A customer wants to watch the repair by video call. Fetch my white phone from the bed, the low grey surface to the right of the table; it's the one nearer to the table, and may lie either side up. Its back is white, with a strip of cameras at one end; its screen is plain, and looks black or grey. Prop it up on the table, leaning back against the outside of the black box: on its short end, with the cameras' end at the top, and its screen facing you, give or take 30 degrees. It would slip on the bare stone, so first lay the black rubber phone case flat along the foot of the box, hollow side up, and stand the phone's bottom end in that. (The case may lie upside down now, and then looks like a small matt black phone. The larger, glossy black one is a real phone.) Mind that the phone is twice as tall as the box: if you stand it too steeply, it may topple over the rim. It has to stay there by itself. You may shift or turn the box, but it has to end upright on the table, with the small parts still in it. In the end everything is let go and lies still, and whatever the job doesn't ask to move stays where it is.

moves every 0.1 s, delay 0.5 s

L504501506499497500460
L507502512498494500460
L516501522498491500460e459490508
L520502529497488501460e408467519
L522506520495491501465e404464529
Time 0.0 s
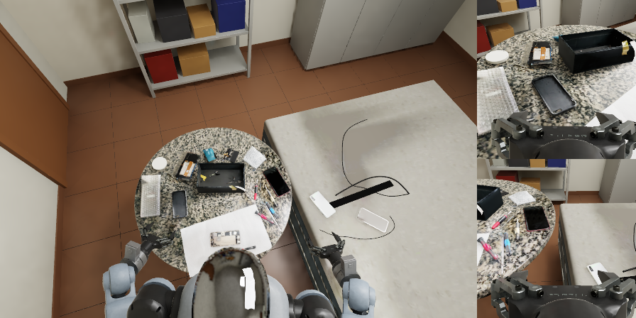C560 R584784320485559580598498521103e573739173 L419786329527559576595499467103e424751185

L523512521494489501478e414480551
L525514524493487501492e434503570
L524512526494487501500e458521574
L520512523495489501500e482530566
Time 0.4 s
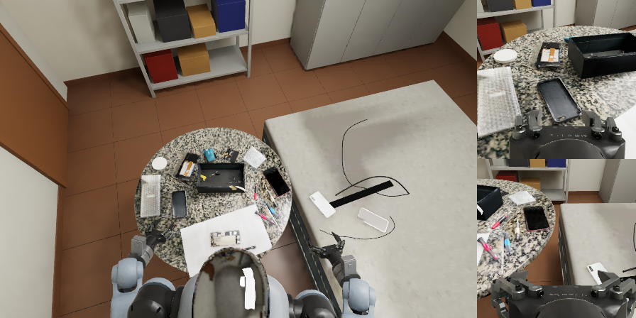C560 R584784320485559580598498521103e573739173 L421786336518560578598498478056e417751189

L516511520497491501500
L511510516498493501500
L510509511498495500500e504516528
L506507509498496500500e498508525
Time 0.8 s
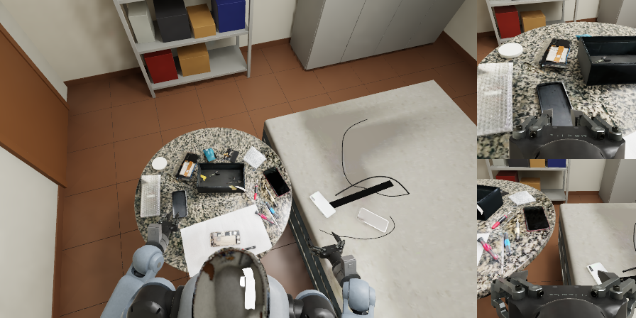C560 R584784320485559580598498521103e573739173 L427789345505566575600498495028e390746204

L503504506
L502504505500497500500
L502506504499497500500e492498517
L503506504499497500500e486494521
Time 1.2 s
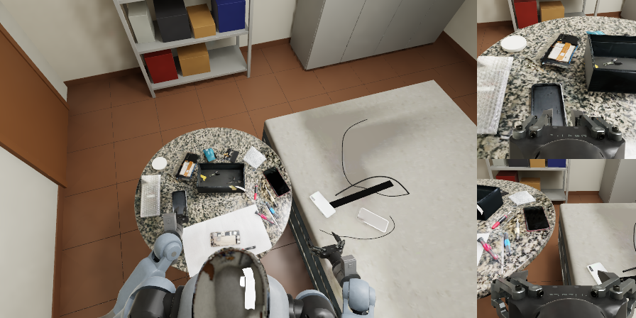C560 R584784320485559580598498521103e573739173 L433794353494569572600499509028e388758223

L500504504
L503505503499498500500
L501505503e493497517
L502504502499498500500e485490519
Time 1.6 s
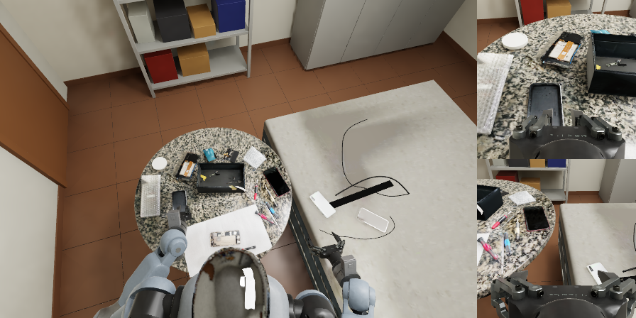C560 R584784320485559580598498521103e573739173 L435796355492571570599498513028e388761230

L499502501
hold
hold
hold
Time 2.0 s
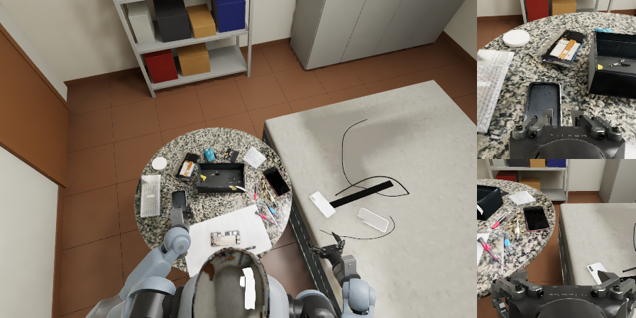C560 R584784320485559580598498521103e573739173 L435797356489571570599499516028e386760235

hold
hold
hold
L499506504
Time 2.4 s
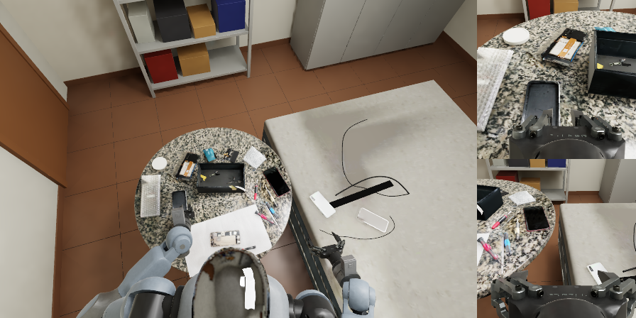C560 R584784320485559580598498521103e573739173 L435798357488571569598500517028e382758240

L498512507
L497516509e489491513
Re510490497 L498515509e488489515
Re512487497 L498512508
R499502499 L500511506
L499508505
L500506504e493493508
Re511488498 L500504503e492491509
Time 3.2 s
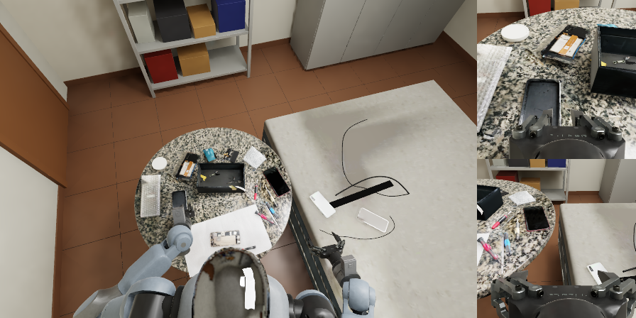C560 R585784321485558580598498520103e574738173 L434803360488571569598500518028e381757243

Re513486497 L499504503
R500502498 L500506503
L500506504
L500504503
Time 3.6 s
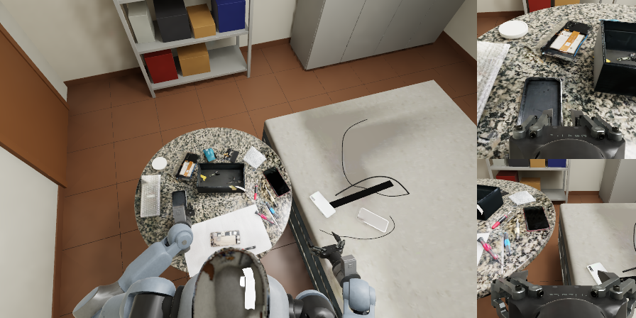C560 R584784320484559580598498521103e576736173 L434807362488571569598499518028e380756245

Re511488498 Le495495504
Re513487499 Le495494505
L500501500500501500471
L500501499500501500471
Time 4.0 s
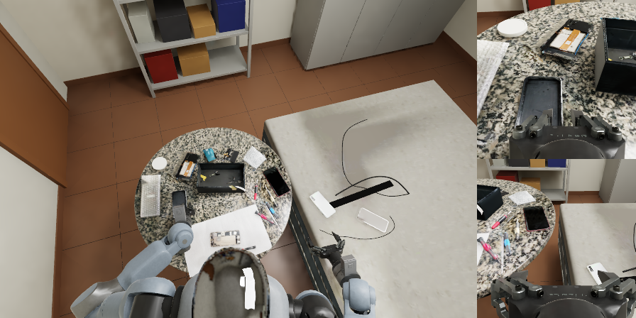C560 R584784321485559580598498521103e579733172 L433809363488571569598500518028e378754248

L501501499500500500482
hold
hold
hold
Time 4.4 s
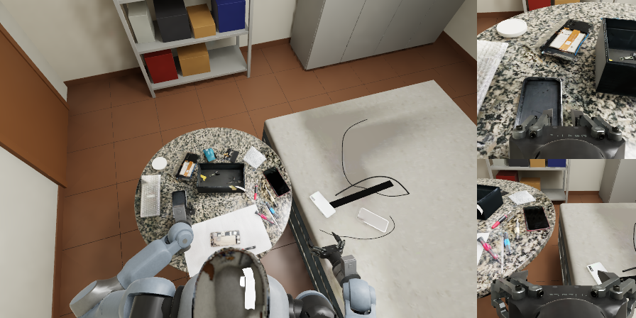C560 R584784320485559580598498521103e581731172 L433809364488571569598500517018e377753249

hold
hold
hold
hold
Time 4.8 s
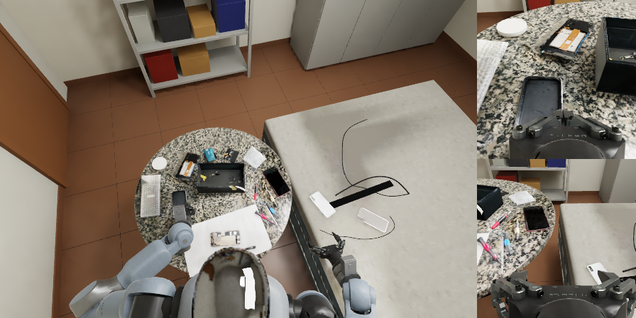C560 R584784320485559580598498521103e581731172 L434809363488571569598500517003e377753249

R501503503 L500495500
R503506506499499500500 L500491500
R507513513498498499491 L502480500500505500498
R510518518498497499491e534505521 L503472500500509500498
R512522521497496499493e539504525 L505467498501513500498
R513524521496496499500 L509467495501517499498
R513524522497497499500 L512468492501519500498e467436507
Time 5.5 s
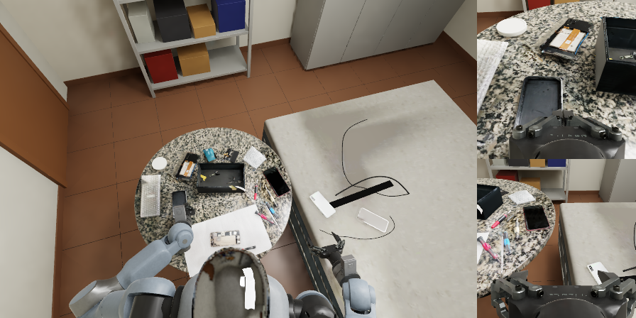C560 R585785321484559579598498521103e585731174 L434808363488571569598500517003e375751249

R513524521497497499500 L514469490500520501498e472432510
R513524521497497499500e532500530 L519472488500520500498
R513524521497496499500e532497532 L520474487501520500498
R514525521496496498500 L522479485500520500498
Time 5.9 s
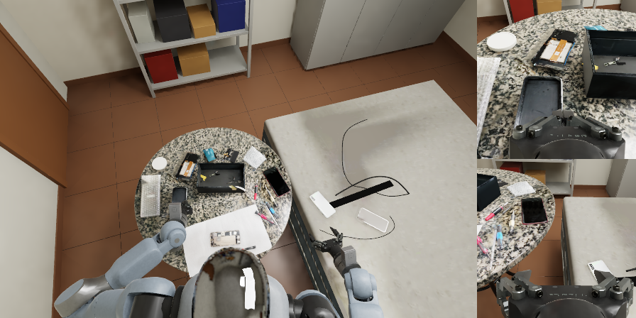C560 R588794329481563575596498527094e597733183 L436797362502571570600499499003e367737250

R514524521496497499500 L523481485500520501498
R513523522497497499500 L525483485500520501498
R513524521497497499500 L527485486500520500498
R513524521497496499500e519500534 L528490487501519500498
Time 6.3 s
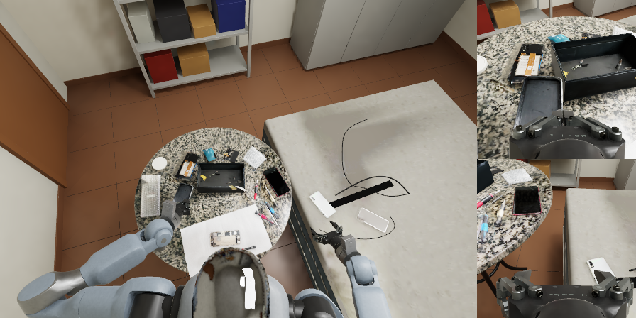C560 R592802337478566572595498531094e607735194 L442787359520571568596499473003e358715253

R514523522497496499500e517500535 L527494489501519501498
R514524521497497499500 L528500491500519500498
R513524521497497498500 L527503496501518499498
R513524521497497498500 L525511500500518499498
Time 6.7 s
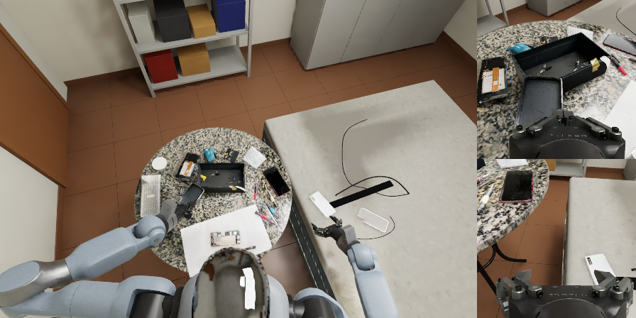C560 R597814346475570567593498536094e616737209 L454779352541571557582498442003e356697257

R514522523497497499500 L523517502500518500498
R514524522497497499500 L517522508500518500498e512527526
R513525522497497499500 L513526510500518500498e512520529
R512525521497497499500 L507529515500518500498
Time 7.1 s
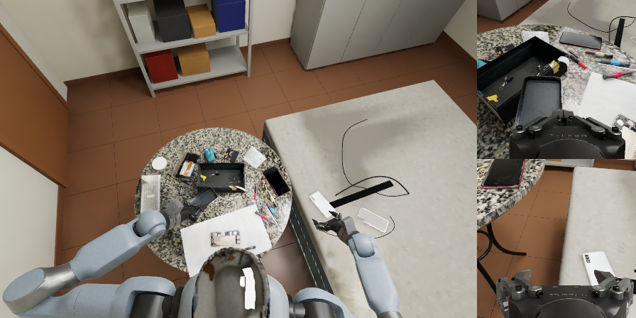C560 R601824354473573562591498542094e620739222 L467779347556571543561500421003e358711256

R512524521497497499500 L506529515500518500498
R512525520497497499500 L502530518500517500498
R511524519497497500500 L501528518500515500498
R508516512 L498519515500508501498
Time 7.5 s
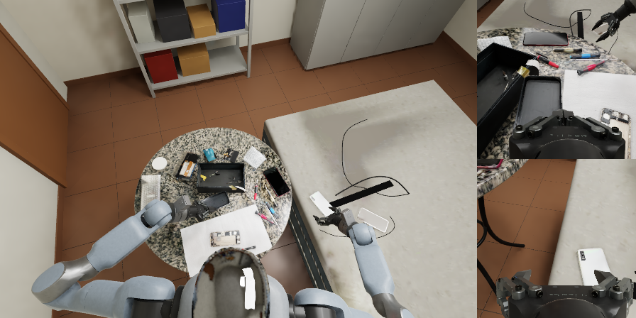C560 R605834363471577557588498547094e619745235 L475788348566571525536500407003e363727264

R507513510498499499500 L498514512500504500498
R505515508 L500512509500503500498
R502512510499498500500 L500513508499503500498
R503511506 L500510508
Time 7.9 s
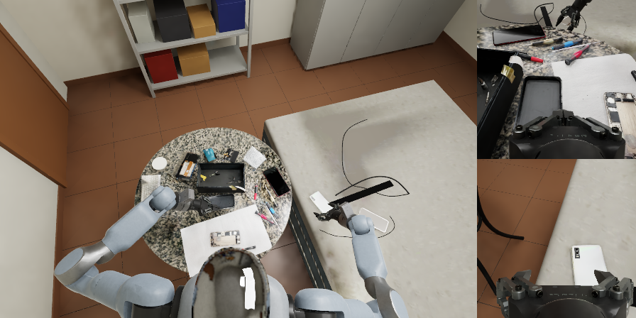C560 R609844370469579552586500552094e616750248 L478799352570571506509500400003e369736275

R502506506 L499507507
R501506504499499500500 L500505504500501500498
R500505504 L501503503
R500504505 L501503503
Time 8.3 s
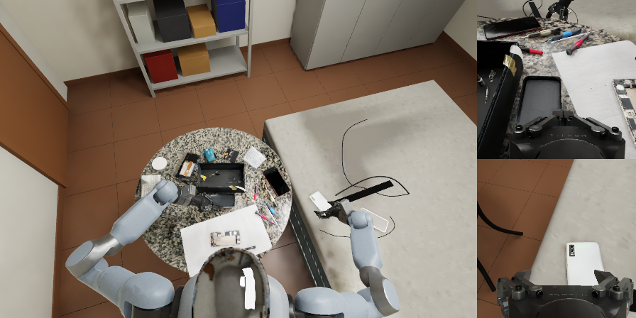C560 R611850373469581550585500553094e614752256 L478805356570571501503499400003e373739280

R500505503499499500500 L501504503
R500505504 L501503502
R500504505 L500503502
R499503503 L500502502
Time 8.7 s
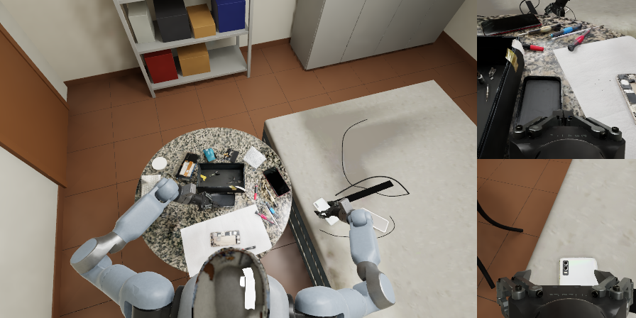C560 R612853375469581549584500554094e612753261 L478807358570571500501499400003e375741282

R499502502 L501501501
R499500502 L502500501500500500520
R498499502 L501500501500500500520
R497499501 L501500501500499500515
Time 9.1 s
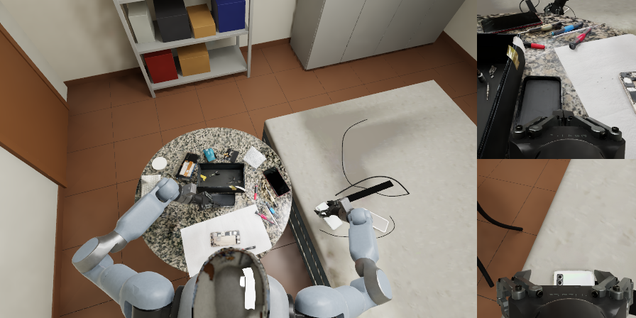C560 R613855376469582548584500554094e611753263 L477809358570571500501499400003e375741283

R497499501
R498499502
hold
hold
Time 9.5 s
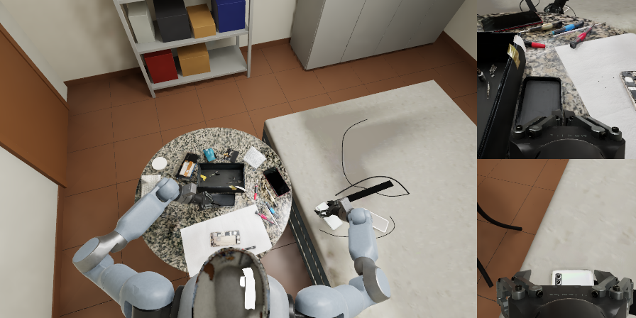C560 R613855376469582548584500554094e610754264 L478809358570571500501499400011e376741283

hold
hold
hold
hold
